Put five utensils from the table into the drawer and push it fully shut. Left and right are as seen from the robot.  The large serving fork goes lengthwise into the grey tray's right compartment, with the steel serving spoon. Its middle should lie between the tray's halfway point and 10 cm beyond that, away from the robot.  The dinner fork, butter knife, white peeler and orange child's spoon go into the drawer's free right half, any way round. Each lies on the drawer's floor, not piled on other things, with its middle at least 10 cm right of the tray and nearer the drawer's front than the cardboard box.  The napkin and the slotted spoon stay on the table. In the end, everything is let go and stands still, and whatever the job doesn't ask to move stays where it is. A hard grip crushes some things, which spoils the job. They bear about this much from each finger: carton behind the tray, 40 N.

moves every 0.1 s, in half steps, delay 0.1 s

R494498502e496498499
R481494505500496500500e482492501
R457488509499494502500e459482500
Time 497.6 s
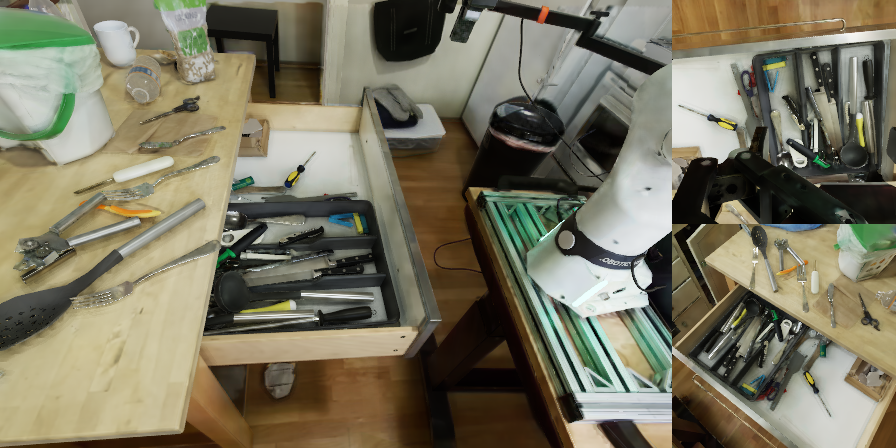C549 R542538367493600507498506400083e663476338

R428478517499488502500e430470502
R395474525497484503500e400460503
R366474533497480503500e367454506
R340480544497476503500e337454509
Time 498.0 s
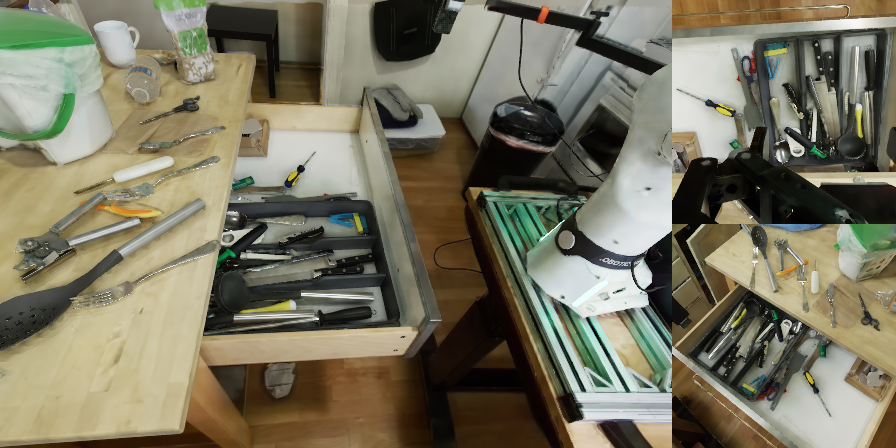C549 R533536369490599506504506400083e656473338

R315490552497472503500e312460516
R296502559495470503500e294474525
R281518565495468505500e280490534
R271538574496466507500e270510545
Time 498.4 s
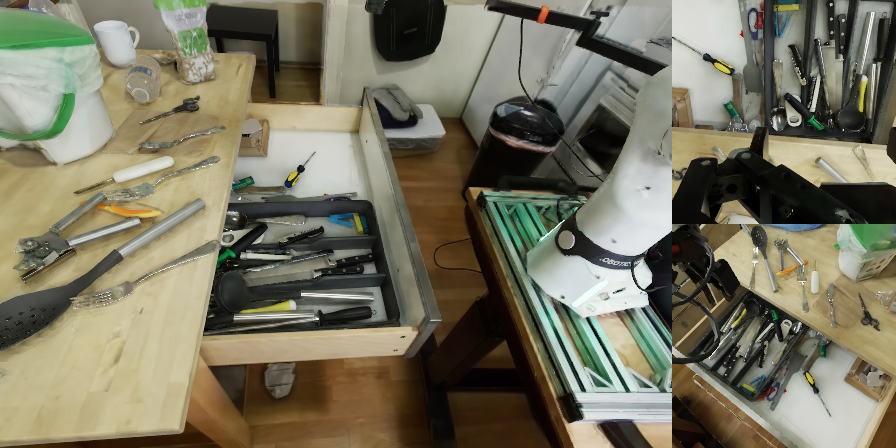C549 R510535375486599503517506402083e634469341

R266558579496464507500e268534554
R267578583496464509500e271558564
R272594586495464512500e280580569
R283610587493464514500e295602576
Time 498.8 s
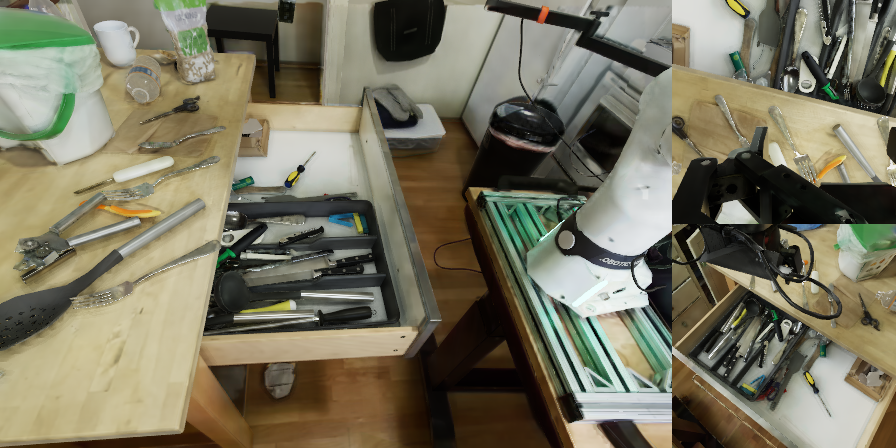C549 R479544386482598499533505406083e605472347

R298620588494466516500e312618580
R316628587494468516500e333632581
R336630584494470518500e355640577
R355626579496474517500e378642571
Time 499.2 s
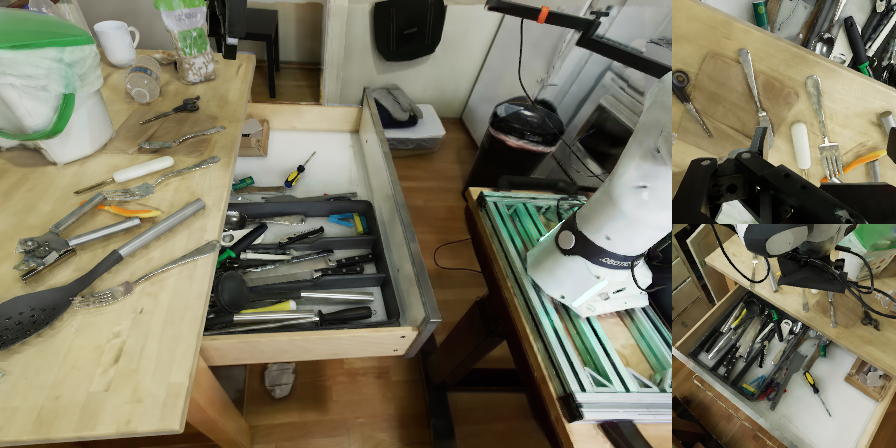C549 R453565398477597494548506412083e579486357

R376618571496476517500e399638565
R396604562496480517500e420628558
R414586551496484517500e440612547
R432562542496488516500e456592538
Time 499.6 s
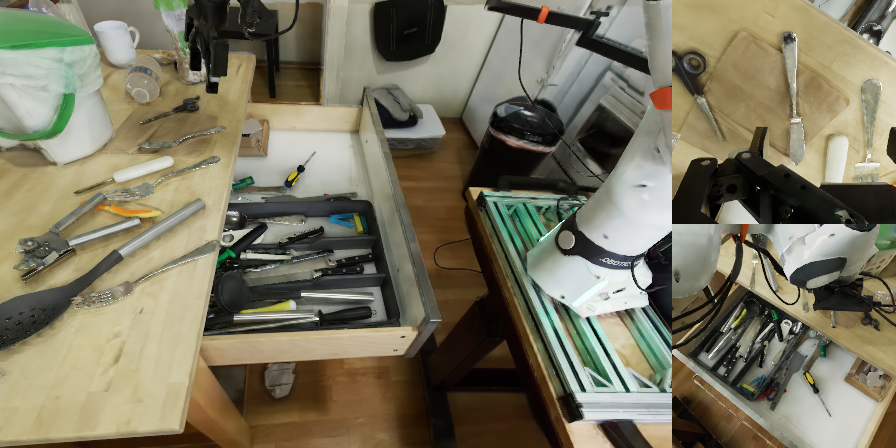C549 R439585408473596490557507418083e565503365

R447536528497490513500e472566526
R461510516499494511500e484542517
R471494508498496509500
R478486504498496509500
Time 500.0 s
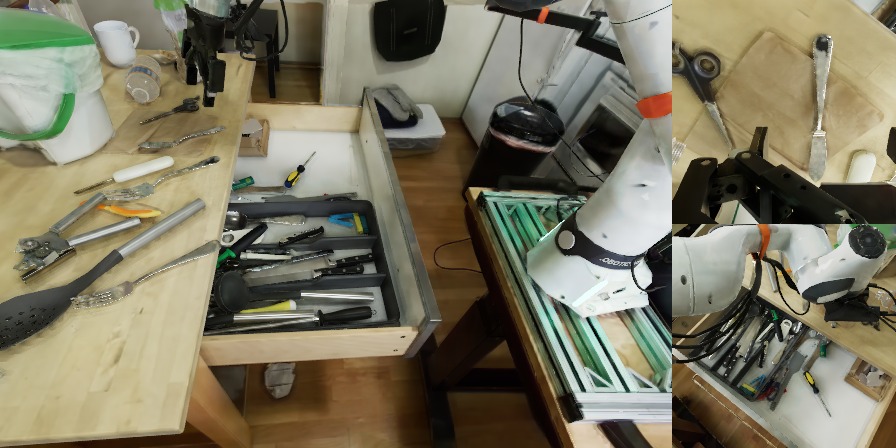C549 R433593412470595488559509420083e560513369

R484486502498496507500
R486490504498498507500
R488492503497498505500
R490494503
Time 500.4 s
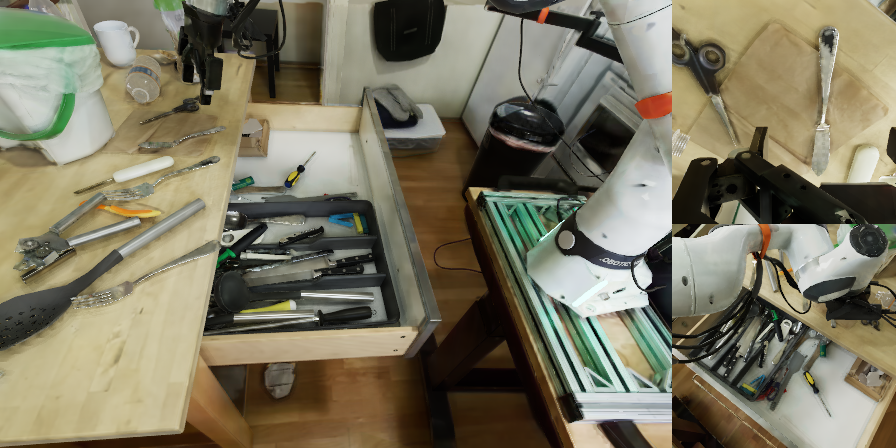C549 R432592412468594488560510421083e560513369

R492498502
R496500499
hold
hold
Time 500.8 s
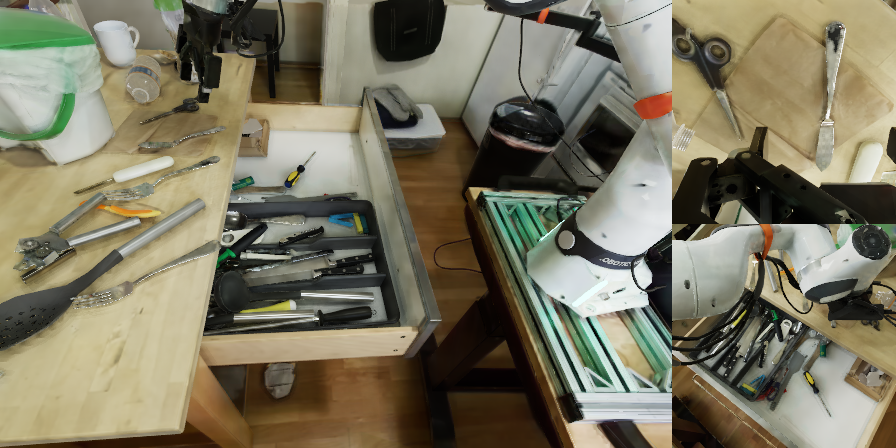C549 R431592412467593487560510421083e560514370

hold
hold
hold
R489520482500500500460
R476538463500498500460
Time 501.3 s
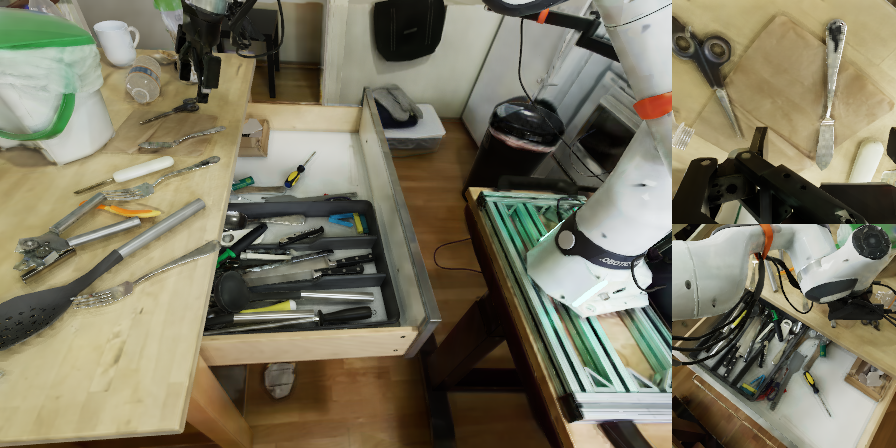C549 R431592412467593487560510421082e560515370

R476538465500498500460
R468550465502498499460
R468552471502500501467
R470546479502502501476
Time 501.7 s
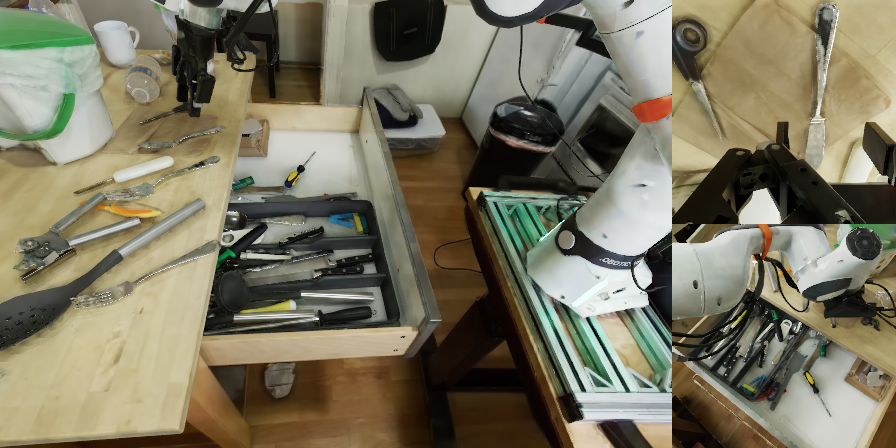C549 R428598406468594485563509422050e558518369

R476546488502502501484
R483542496502502501493
R488536501
R490528503
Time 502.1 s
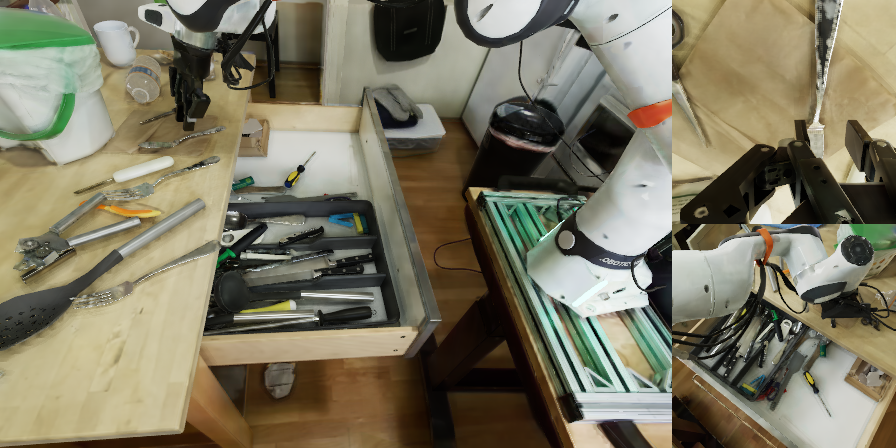C549 R426605403468594484563509423030e555523368

R490522503
R490518503
R492518502
R492520502
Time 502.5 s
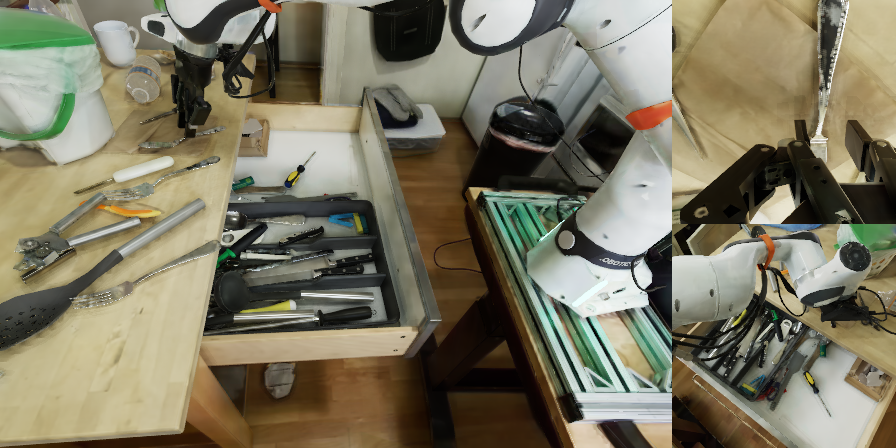C549 R426608404468594485563508423030e555525368

R492514502
R494514502
R494512502
R494510500
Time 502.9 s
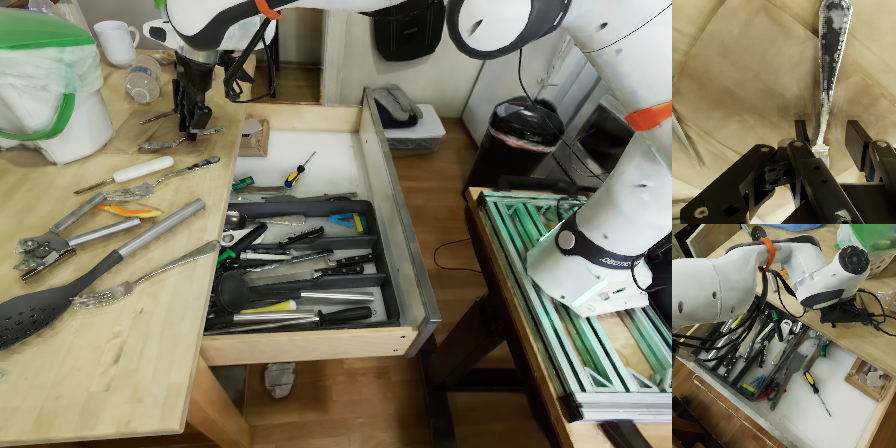C549 R425611404468594485563509423030e554526368

R494506500
R494504500
R494502502
R494500502
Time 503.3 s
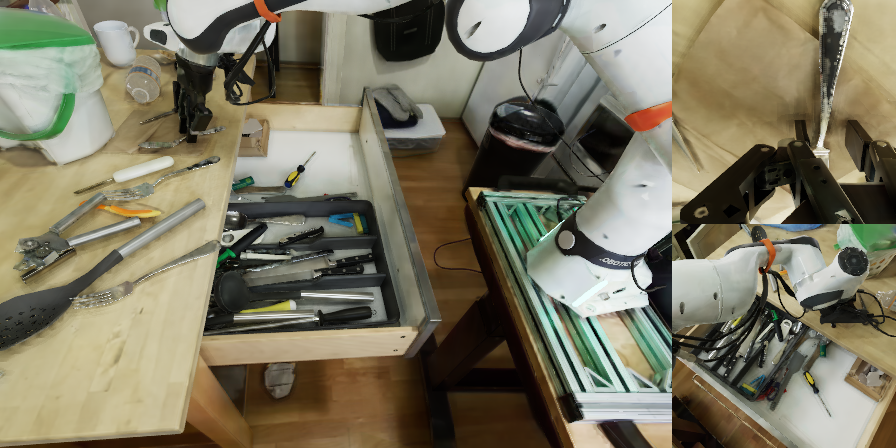C549 R425612404468594485563508423030e554526368

R494500502
R496502501
hold
hold
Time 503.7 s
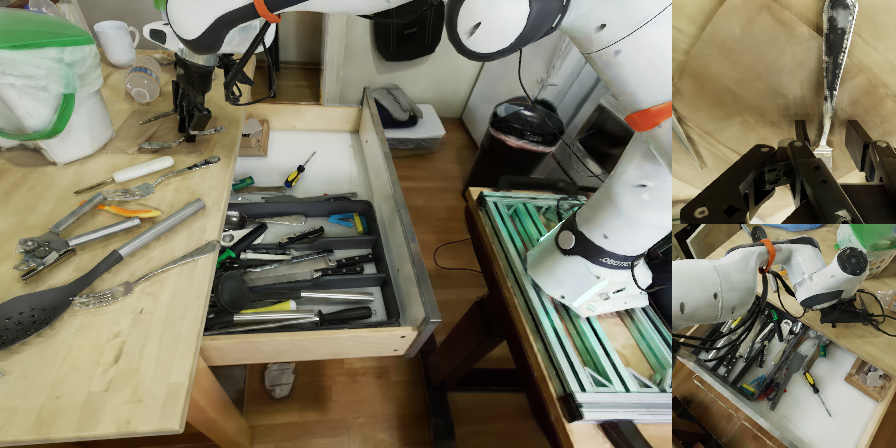C549 R425612404467593485562510422030e554526368

hold
hold
hold
hold
R502500501502500499470
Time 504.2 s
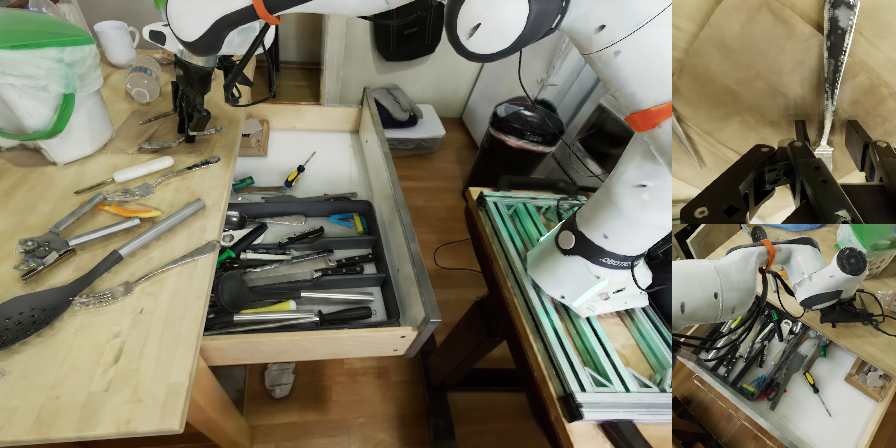C549 R424612404467593485562510422030e554527368

R502500501502500499470
R502500501502500499473
R502500501502500499482
R504500501502500499490
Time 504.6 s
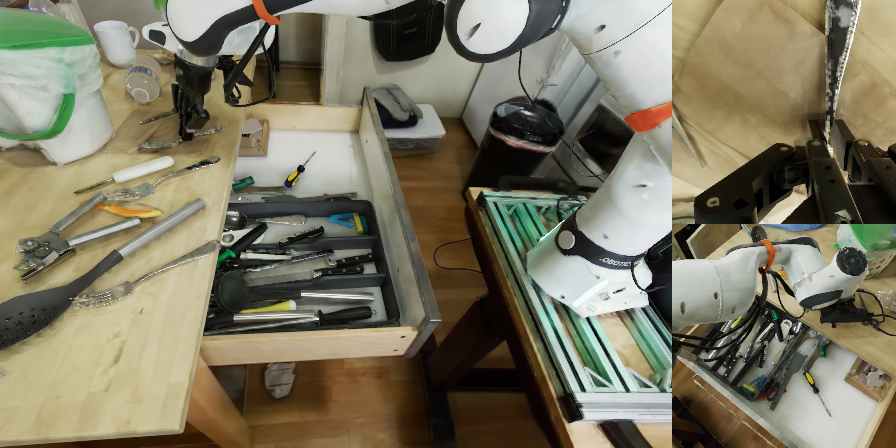C549 R424612404467593486562510422007e554527368

R504500501
R504500501
R504500501
R504500501
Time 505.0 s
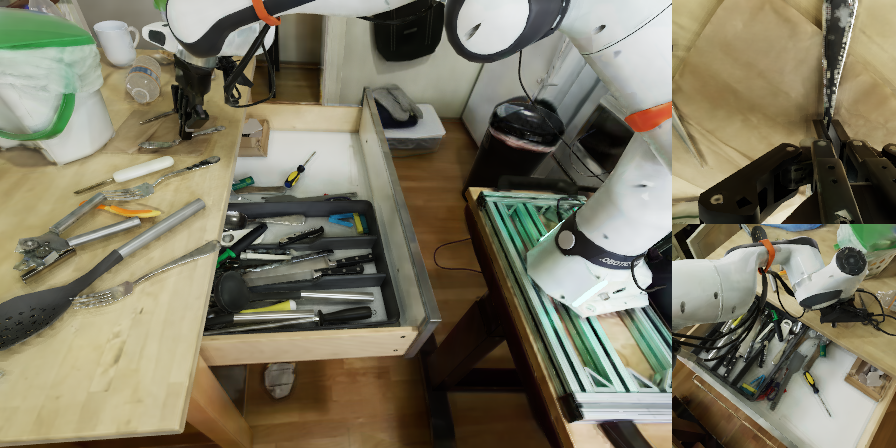C549 R424612404467593486562511423004e554527368

R504500501
R504500501
R504500501
R504482501
R504462499
R509434502499498498496
R511408503498494499496
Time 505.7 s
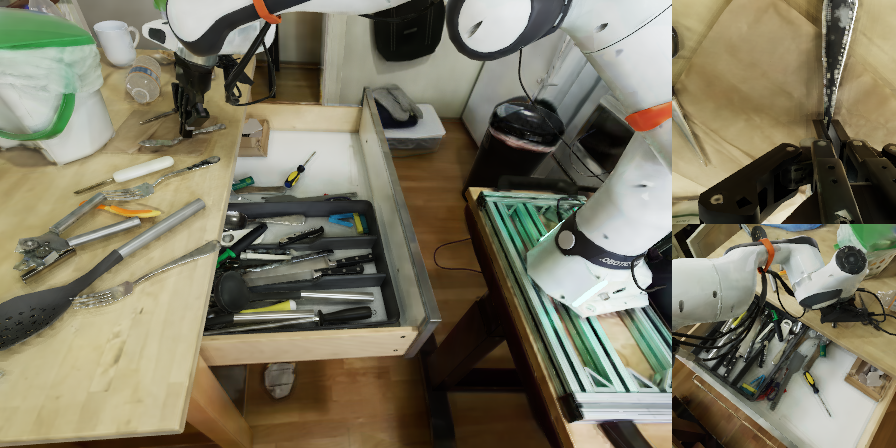C549 R424610405466593487562512423004e555525368

R535398522498484501496
R556398541499476502496
R575432557499472502496
R583462559496472501496
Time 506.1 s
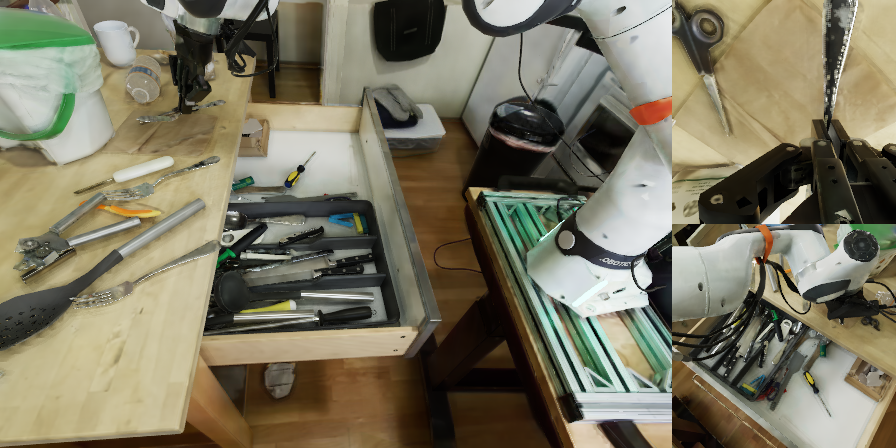C549 R427597410466593488567515427004e558519369

R576486546494474502496
R570502538493474504496
R566508532493474504496
R559506530493474506496
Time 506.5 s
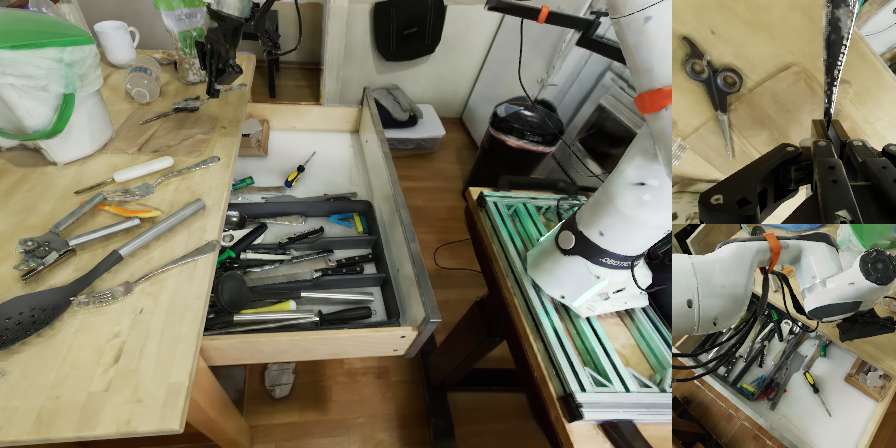C549 R440596422468594486575516436004e564512374

R556508533494474508496
R555510535494474510496
R550510534494476510496
R546516535494476510496
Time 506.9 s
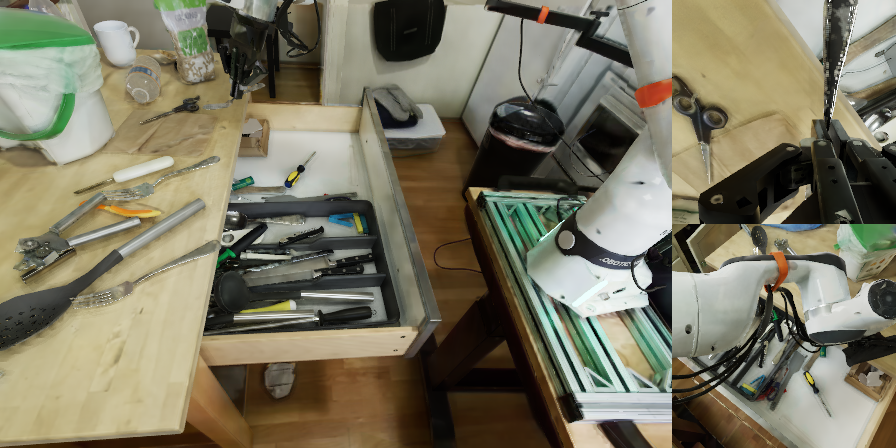C549 R450600431470594483582516446004e568509379

R543522536495476512496
R538524534495476512496
R534534535495476512496
R530542536495476512496
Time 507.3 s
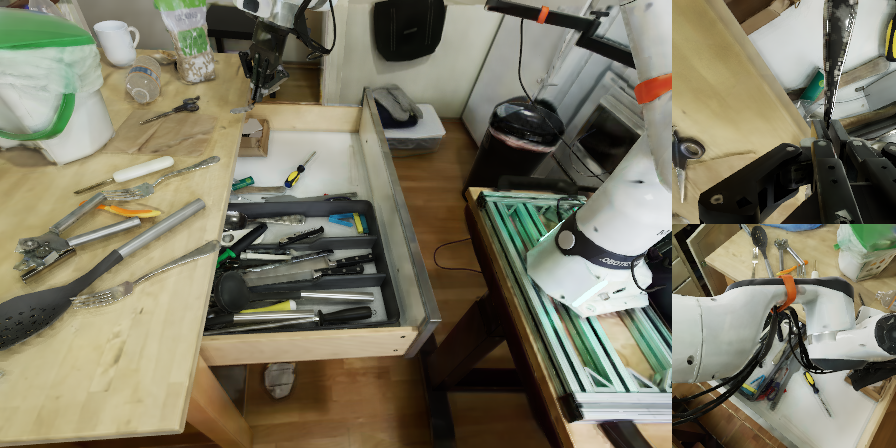C549 R460606438471594480588518456004e571509383

R521548532495478512496
R514560529493478514496
R508568529493478514496
R503568528495478514496
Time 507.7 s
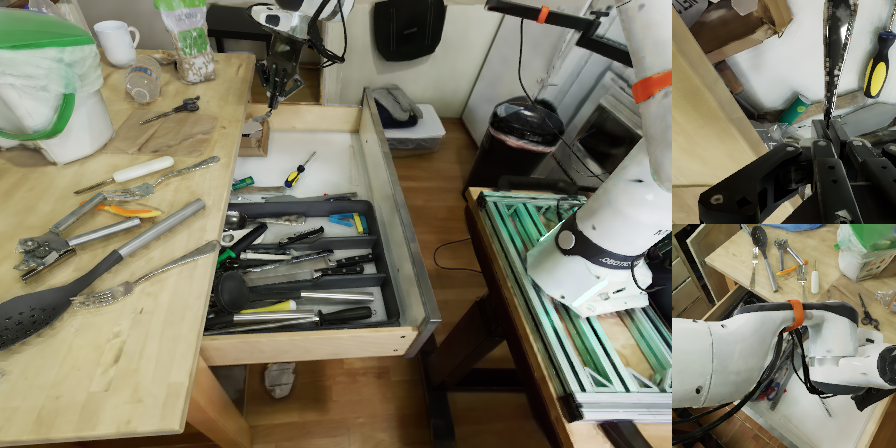C549 R468614444473594477592518466004e573512388

R495572528495484514496
R488576526495488514496
R482574525495490514496
R477578523495494514496
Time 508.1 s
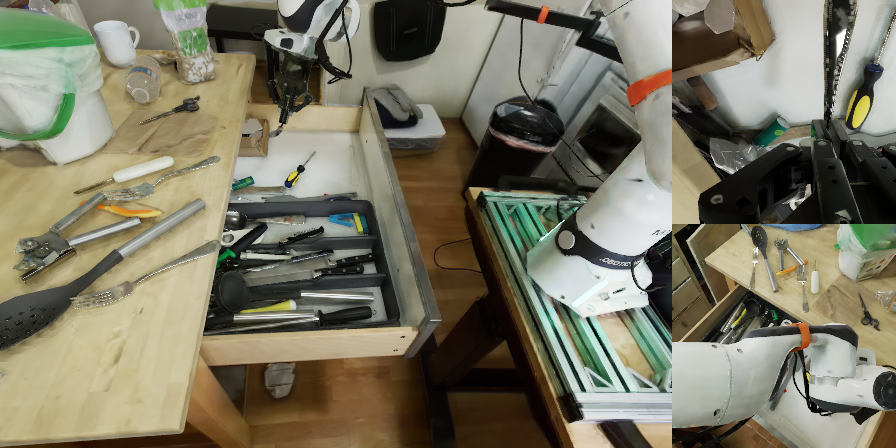C549 R474627447475593475595519474004e574517392

R474582521495498514496
R472580520495500514496
R469582516495500514496
R465576515495500512496
